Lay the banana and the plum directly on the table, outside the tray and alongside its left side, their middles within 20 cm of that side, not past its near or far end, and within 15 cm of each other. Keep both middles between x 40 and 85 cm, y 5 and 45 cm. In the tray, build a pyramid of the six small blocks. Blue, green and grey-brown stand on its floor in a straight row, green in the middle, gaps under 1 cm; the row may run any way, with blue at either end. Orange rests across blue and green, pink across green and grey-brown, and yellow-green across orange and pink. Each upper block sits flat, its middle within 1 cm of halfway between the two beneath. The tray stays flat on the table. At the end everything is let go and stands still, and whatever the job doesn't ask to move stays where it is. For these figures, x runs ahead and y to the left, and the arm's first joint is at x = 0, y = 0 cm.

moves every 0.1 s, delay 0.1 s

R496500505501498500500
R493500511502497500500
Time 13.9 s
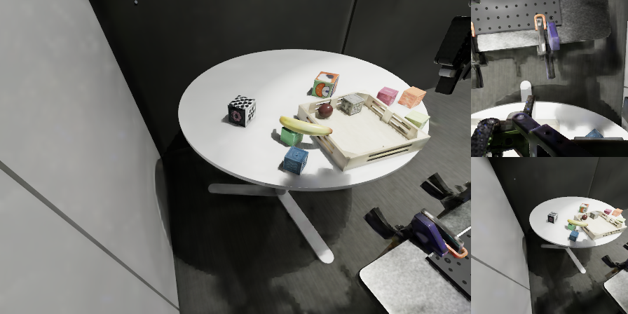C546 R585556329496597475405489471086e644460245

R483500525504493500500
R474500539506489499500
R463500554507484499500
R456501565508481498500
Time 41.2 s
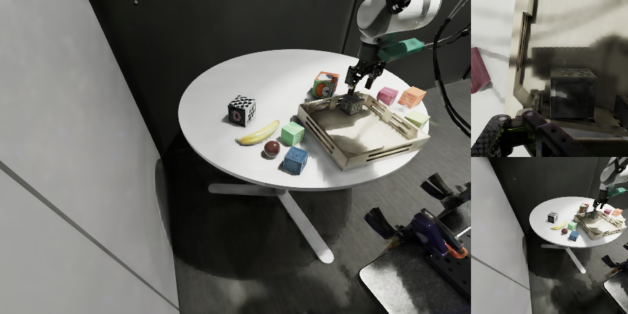C546 R601615427501600498408500460074e616485331

R499546503
R499532505
R498519506
R497509508
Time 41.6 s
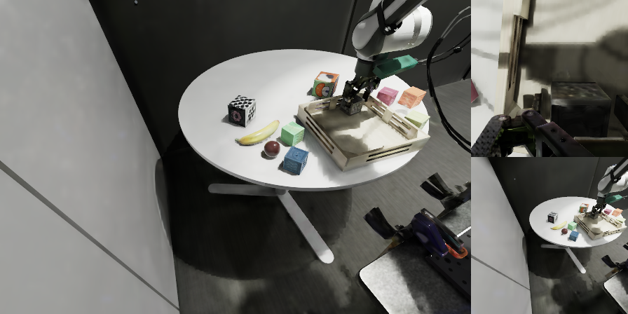C546 R601625426501600498408500460074e616489334

R497505509
R497504508
R497504508
R498505507502500501460
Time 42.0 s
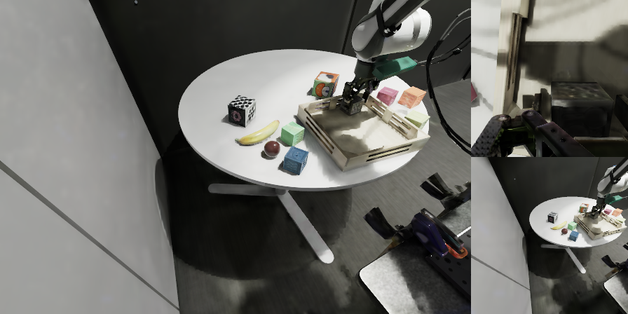C546 R601625427501600499408500460074e616490335

R499505505501500501460
R499505504500500500460
R500503503500500500460
R499501503500500500460
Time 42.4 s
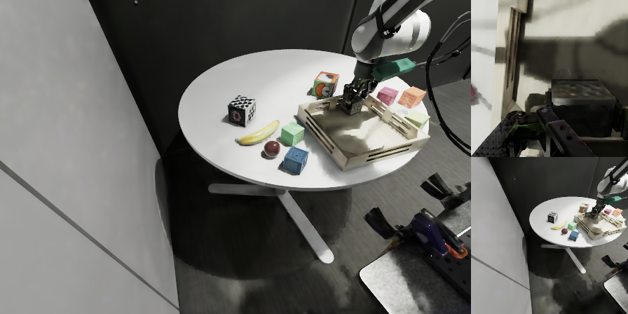C546 R601626427500600500408500461053e616490335

R499501503500500500460
R500493497500500500460
R501485491500500500460
R501468489
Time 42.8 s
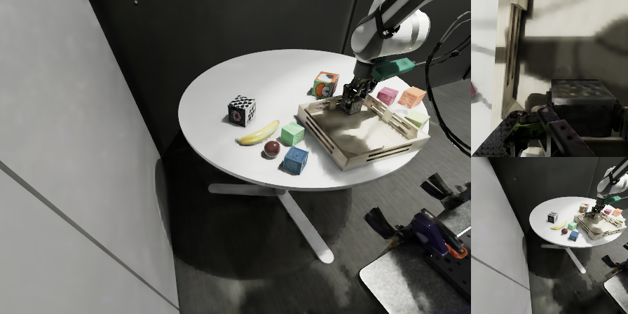C546 R600626428500600500408500461053e616490335

R501451487499501500490
R501439484499502500490
R501434481498503499490
R501445479498505499490
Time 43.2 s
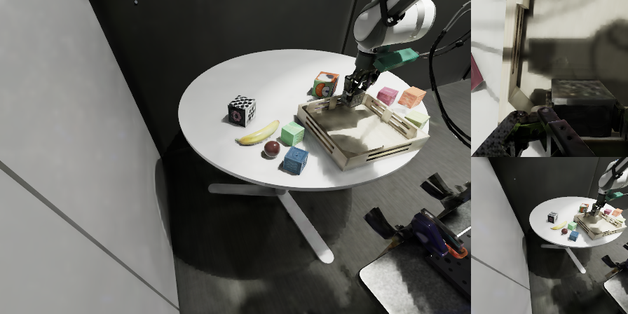C546 R599615429499600501408499461053e617485331

R501460477498506499490
R500481479498507498490
R499497483497508498490
R498516484497508498490
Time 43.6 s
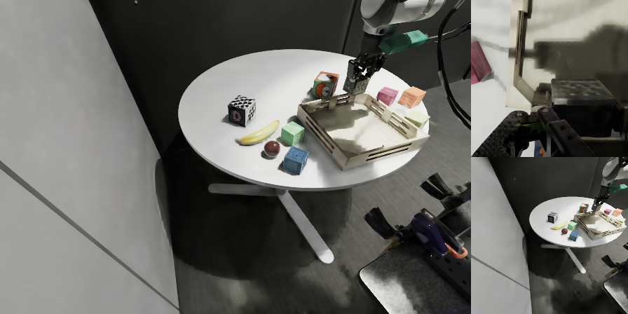C546 R598606428498600502407499464053e617481328

R498530486497508498490
R499540486498508498490
R499546487499508498490
R500540486500508498490
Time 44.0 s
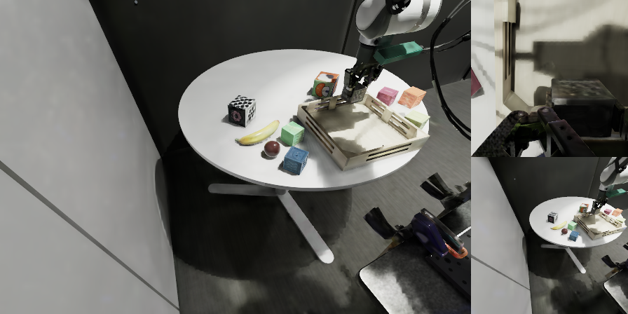C546 R597617425498600499405498469053e616484330

R500533485500507498490
R501519486501506498490
R501508488501505498490
R501499490501504498490
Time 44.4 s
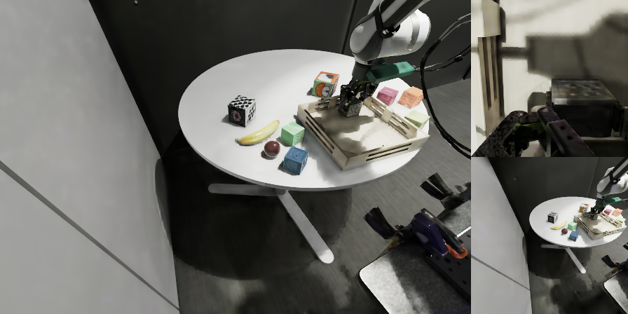C546 R597626423499600499404499472053e615488333

R501497490500504498490
R502497490500503498490
R502497490500503498490
R502497490500503498490
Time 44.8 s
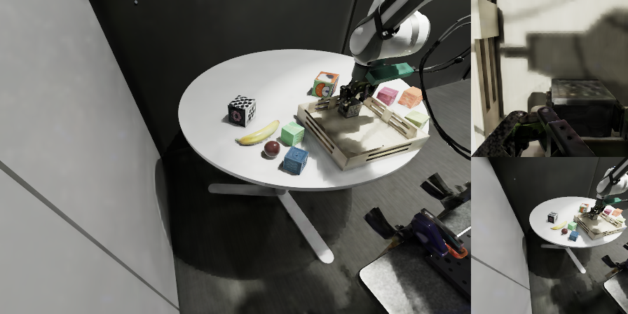C546 R597626423499600499404499473053e614488333

R502497490500503498490
R502497490
R502497491
R503497493
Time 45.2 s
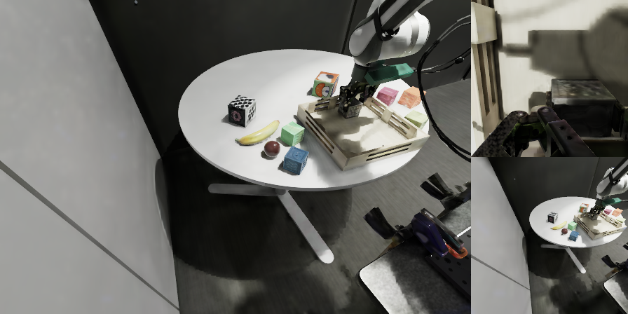C546 R597626422500600500403500475053e613488333

R503497496
R502497500
R501498502
R500498503
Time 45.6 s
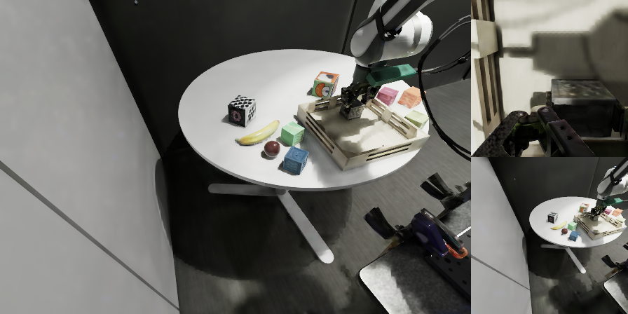C546 R597626420500600499403500476053e613486332

R499498504
R499498503
R500499503
R500500503
R500500502
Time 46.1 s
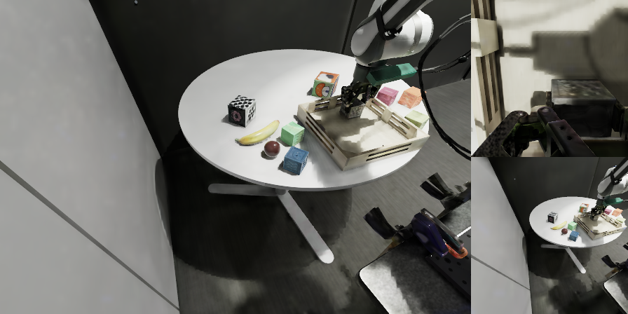C546 R597625421500600500403500475053e613486331

R500501502
R500501502
R500501502
R500501502
R500501502
R500501502
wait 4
R500502501500500500534
R500502501500500500534
R500501501500500500534
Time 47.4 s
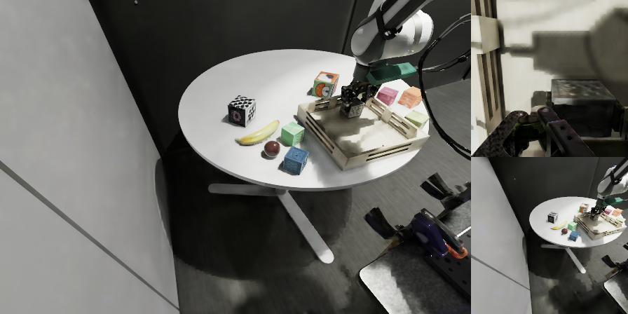C546 R597625421501600500403500475059e613486331

R500501500500500500527
R499501500500500500519
R499501500500500500511
R500493498
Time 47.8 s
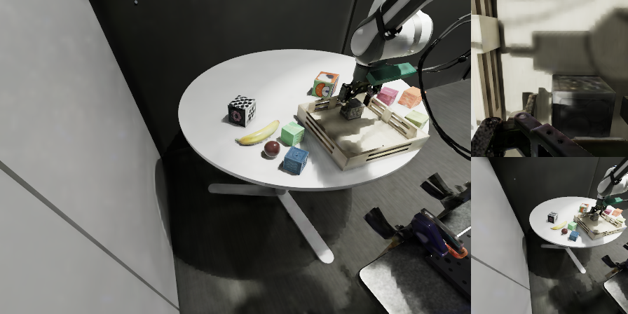C546 R597626421501600500403500475086e613486332

R500485495
R501470494
R501457493
R500453490
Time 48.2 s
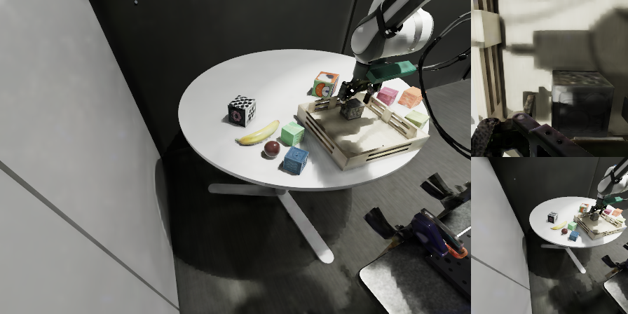C546 R597622422500600501403501475086e614485330

R499454486
R486468480498497500500
R472481474498495500500
R451491464497491499500
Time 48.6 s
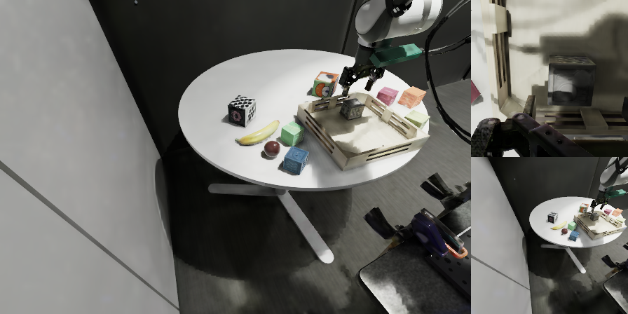C546 R594611423499600502404500472086e614480326

R436496456497488499500
R425496450497486499500
R420494447498484499500
R421493447499484499500
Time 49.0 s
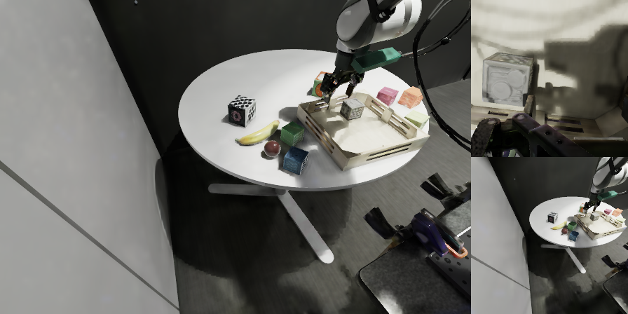C546 R571612413499600501409500458086e608480323

R424492448499484499500
R433493453499486499500
R440493458499487499500
R456493469499490498500
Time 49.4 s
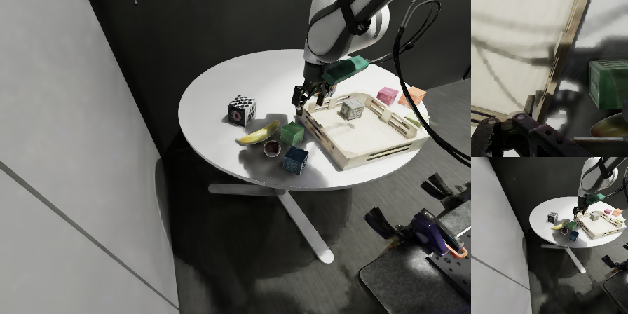C546 R546612399499600501418499443086e601479319

R469493478499493498500
R485495487499497498500
R496497493
R502498495
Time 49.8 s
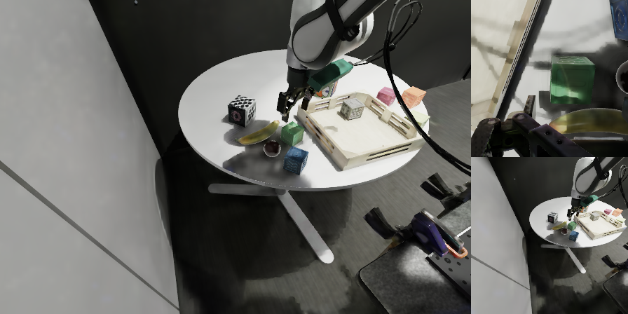C546 R537611395499600501421500438086e598480317

R503498496
R503498496
R502498497
R501498497
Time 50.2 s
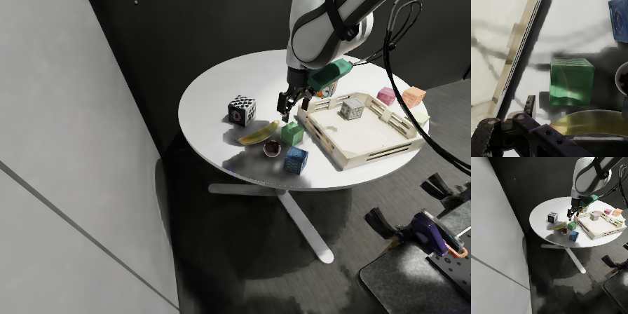C546 R538611395500600500421500439086e598480317

R501498498
R500499498
hold
hold
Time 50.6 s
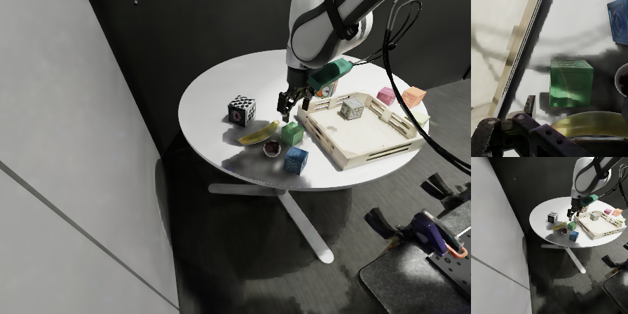C546 R538611394500600500421500439086e598480317

hold
hold
hold
hold
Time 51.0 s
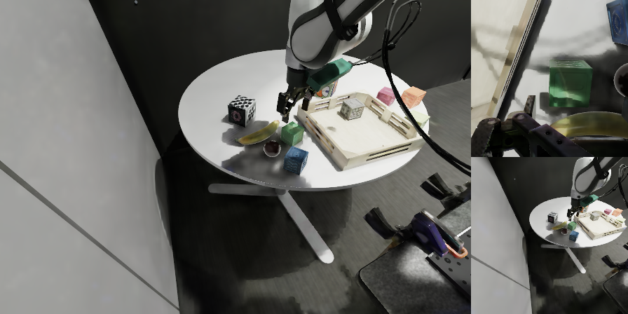C546 R538610394500600500421500439086e598479317

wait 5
R501501500500500500492
R501501500500500500492
R499512502500500500493
R497524505
R497539505500501500500
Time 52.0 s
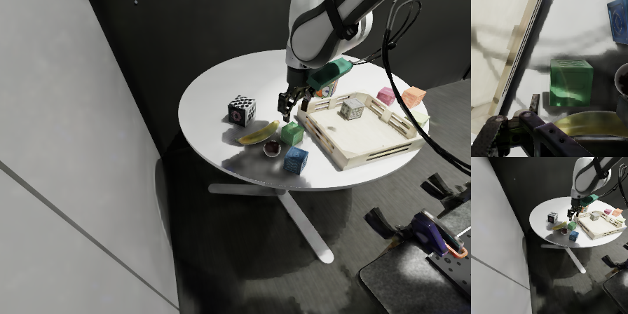C546 R538611394501600500421500439078e597480318

R496552506
R496551507
R496546506
R495531507
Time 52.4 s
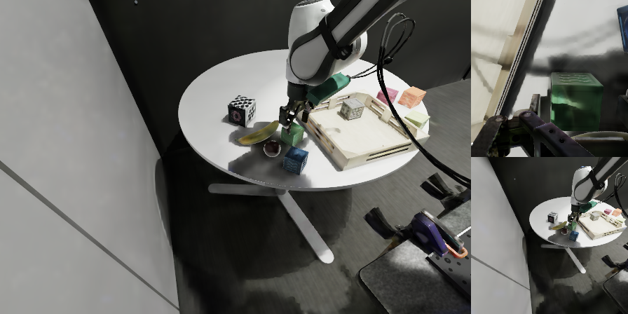C546 R540624392502600498420500439078e595484320

R493518509502501502500
R492509510502501502500
R492505510502501502500
R493505509502501502500
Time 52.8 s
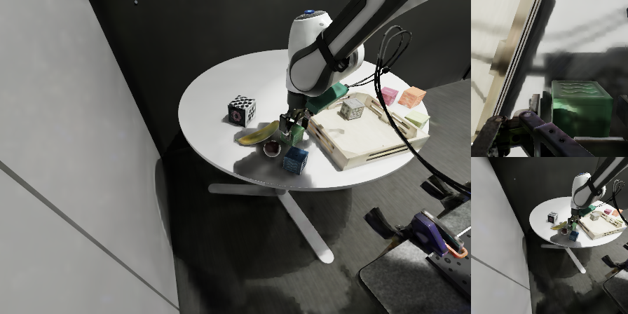C546 R540626392502600498420500440078e594487322

R494506508
R494507507502500502460
R496506505501500501460
R498504503501500501460
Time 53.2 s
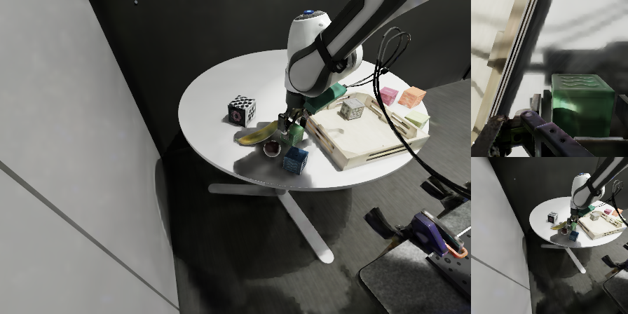C546 R538628394501600499420500440067e594488323

R499501502500500500460
R499499501500500500460
R500499500500500500460
R502491497500500500460
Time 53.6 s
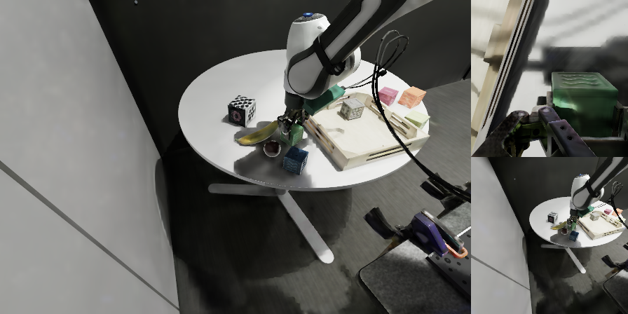C546 R538628395500600500420500440052e593489323

R504482495500500500460
R506463495
R509445495
R525431497499504499490
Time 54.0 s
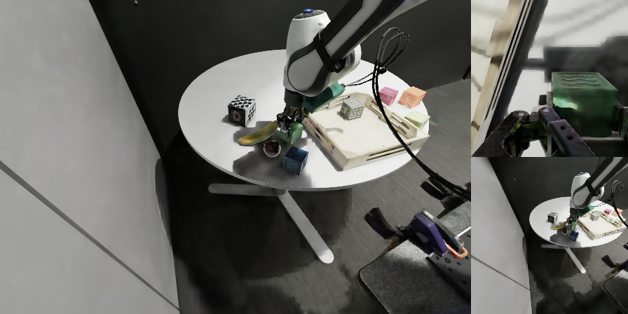C546 R537623396499600502420500440052e595486321

R540423498498506499490
R562429499497510499490
R578439499497512499490
R591460497496514500490
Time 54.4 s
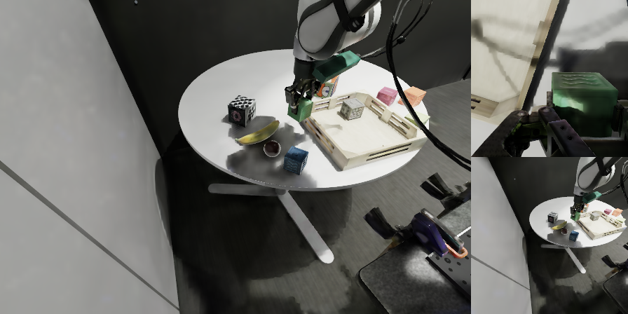C546 R549603402501600503415502447052e603477316

R597477496496515501490
R597489495496515501490
R594494495497514502490
R583496496498513502490
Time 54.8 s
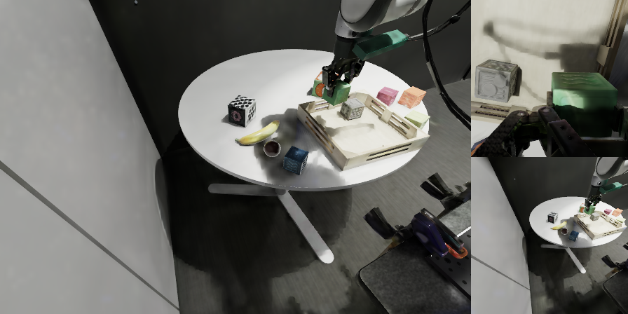C546 R579598407503600501407503463052e612470313

R573496497499511503490
R552509498499508503490
R536521499500505503490
R517537497500502503490
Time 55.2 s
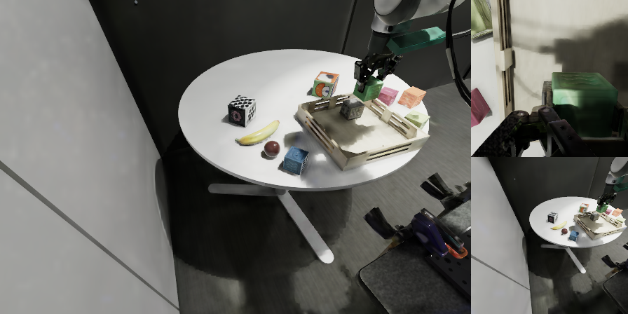C546 R599600409503600500403503475052e617470314

R505551495
R499556495499499503490
R498555495499498502490
R498544494499498502490
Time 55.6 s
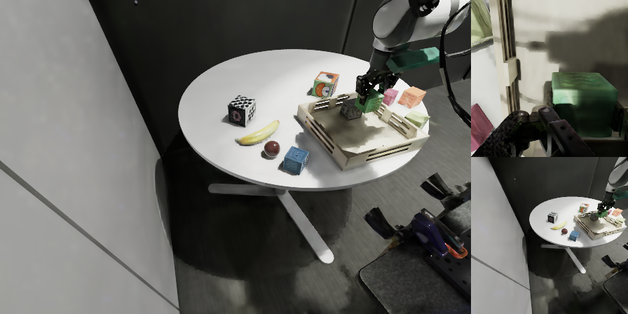C546 R602615409502600500403502477052e616474320

R498534493500498503490
R497520495500498503490
R497510495500498503490
R497502496500498503490
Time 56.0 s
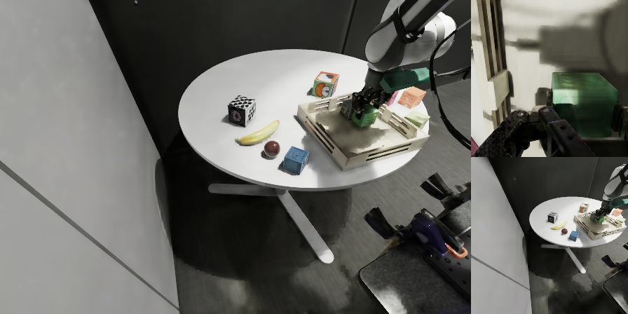C546 R602624407503600500403503477052e614479325

R497499497500498503490
R497498497500498503490
R497498496499498503490
R497498496499498503490
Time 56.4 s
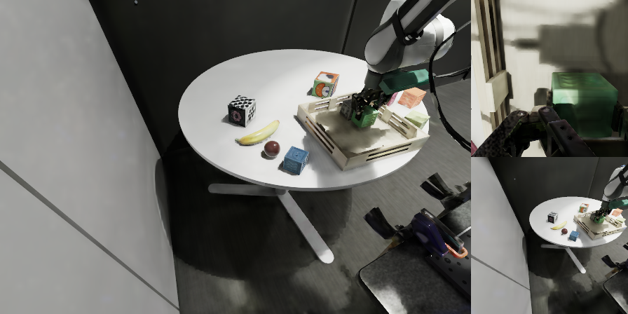C546 R601625407503600500403502476052e614479325

R498498496499498503490
R499498497
R500498497
R500497497
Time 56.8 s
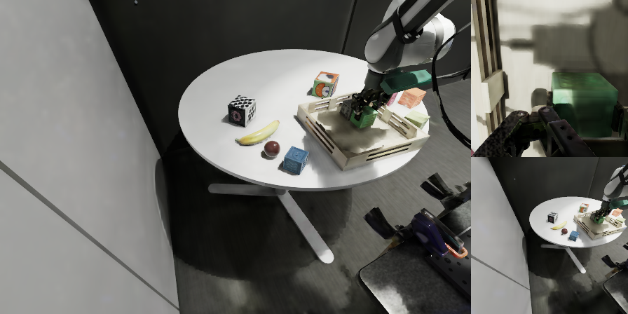C546 R601625407500600500403500475052e615479325

R500497497
R500498497
R500498497
R501499497
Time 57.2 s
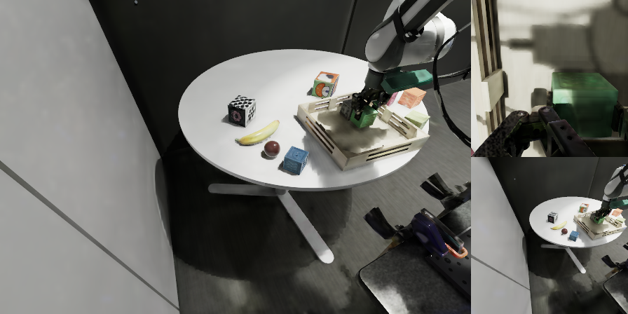C546 R601624407500600500403500475052e615479325

R501499498
hold
hold
hold
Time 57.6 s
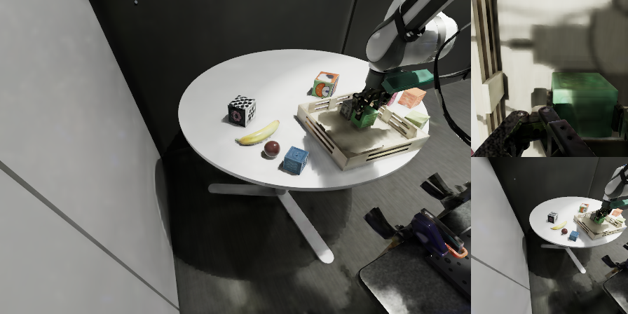C546 R601624407500600500403500475052e615479325

hold
R499501503
R499501506
R498502507
R498503508
R498505508
R498507508
R498507508
R498507508
R498507508
R498507508
R498506508
R498505506
R499503503
hold
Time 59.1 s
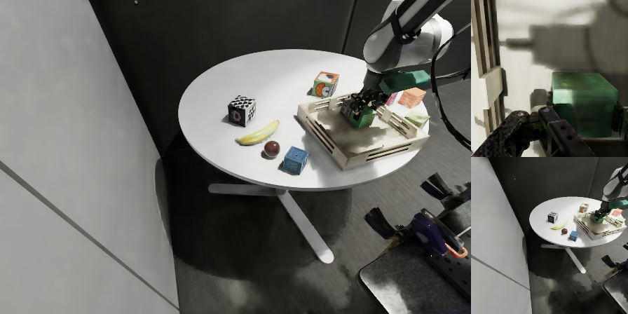C546 R600626409500600500403500475052e615480326

hold
R500498499
R500498498
R500498498
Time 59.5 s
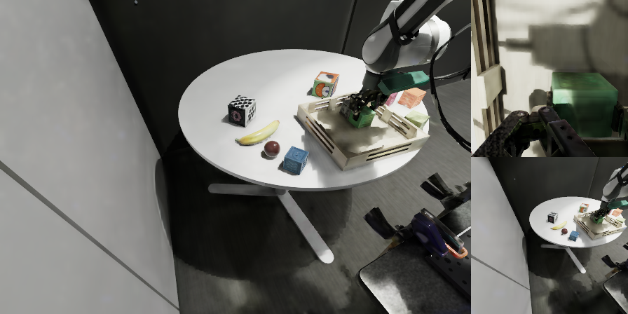C546 R600626409500600500403500475052e615481327

R500498498
R500498499
R500498499
R500498499
R500498499
R500498499
R500498499
R500498499
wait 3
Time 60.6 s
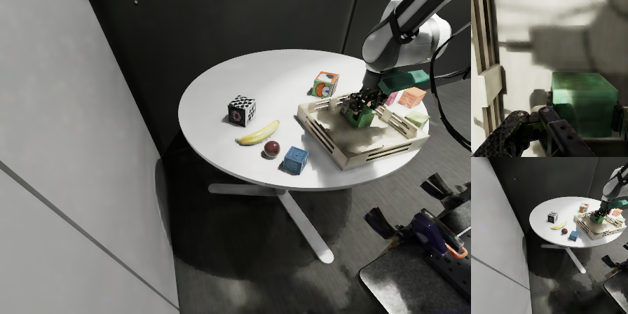C546 R600626409500600499403500475052e615480327

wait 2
R501500498500500500534
R501500498500500500534
R501500498500500500534
R501500499500500500527
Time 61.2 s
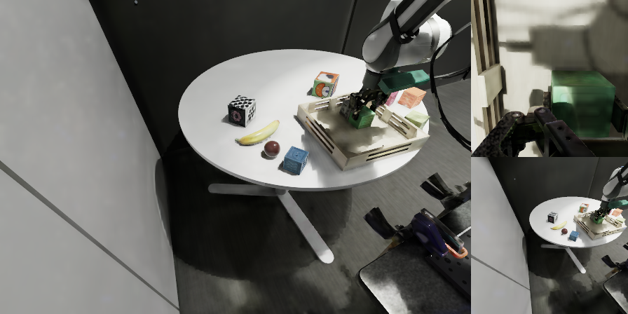C546 R600626409500600499403500475066e615480327

R500500499501500500519
R500500499501500500511
R501493497
R501485496
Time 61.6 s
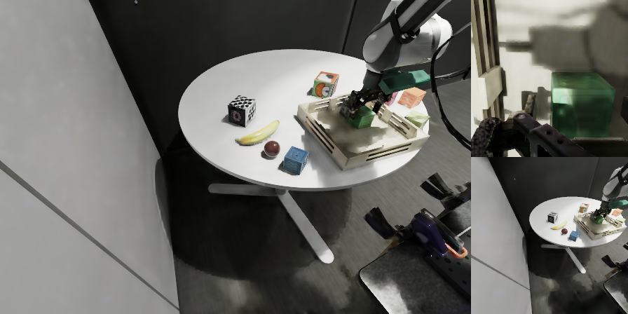C546 R600625408500600499403500475085e615479326

R501470496
R501459497
R496456494500498499500
R491458491500496499500
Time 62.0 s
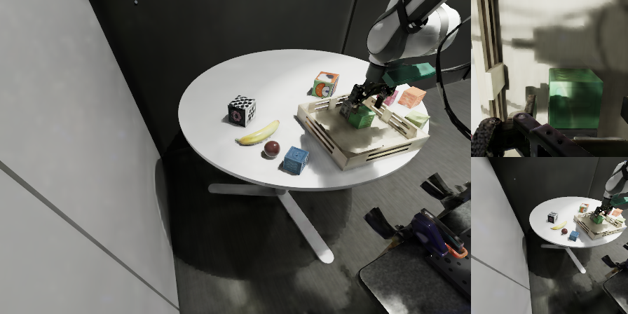C546 R599616408498600500403498475085e616475321

R478472483500492498500
R465486477500488498500
R450496466500484497500
R441501459500481497500
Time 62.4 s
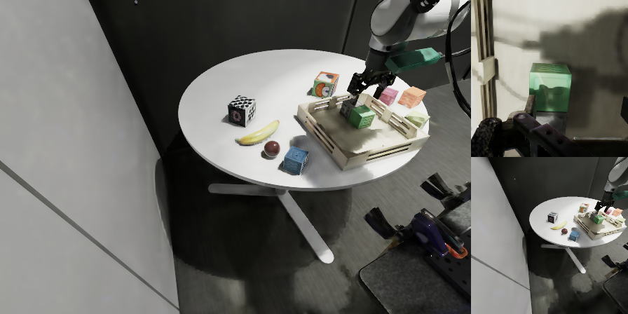C546 R590609402498600500406498466085e616470315

R434502453500479498500
R430500451501477498500
R428499451502476499500
R428499452503476499500
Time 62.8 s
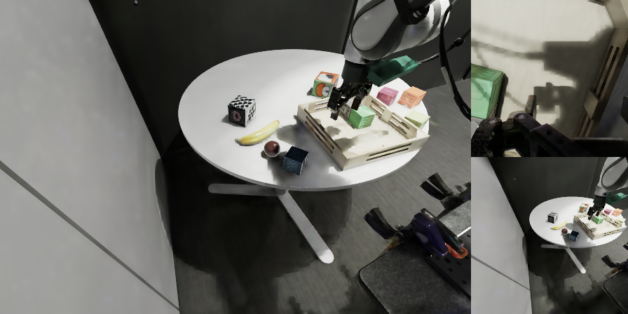C546 R568609386499600497417498445085e611469310

R430500455503477499500
R433501458504478499500
R441502465504481500500
R446503471503483500500
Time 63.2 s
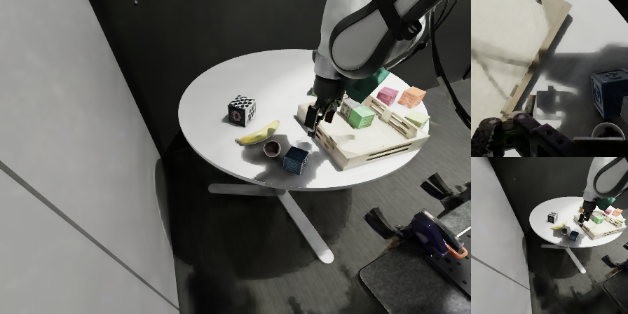C546 R546609370500600497432498426085e606468305

R459508482503488500500
R469514491503491500500
R480514501503495500500
R486513508503498500500
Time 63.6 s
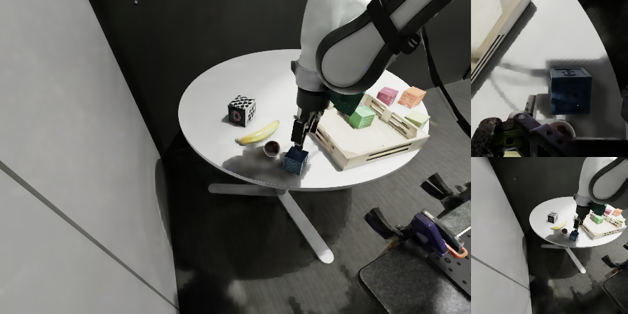C546 R537609362500600497441498419085e603468303

R489511511
R490508512
R490507512
R490507511
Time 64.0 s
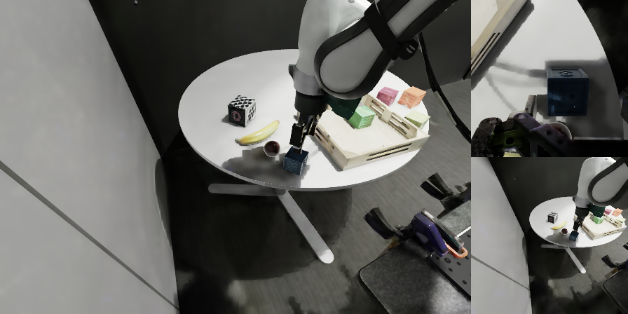C546 R537610362501600498442499419085e602469304

R492507509
R494506506
R497504504
R499501502
